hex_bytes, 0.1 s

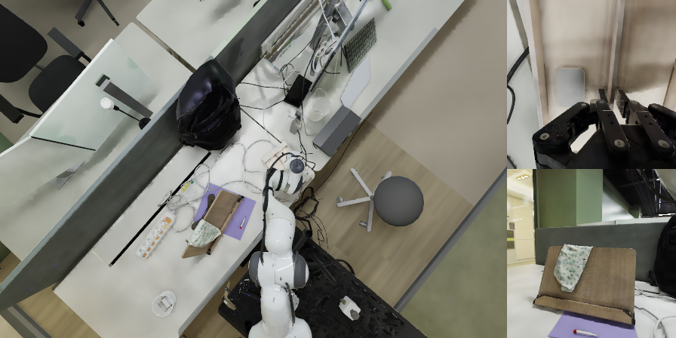R 207 1270 90, 4 100 4, -78 5 -63, 22. Camera 1295, 0 100 7, 100 0 0

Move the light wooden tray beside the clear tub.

7F67FE8057FD7F680AC71
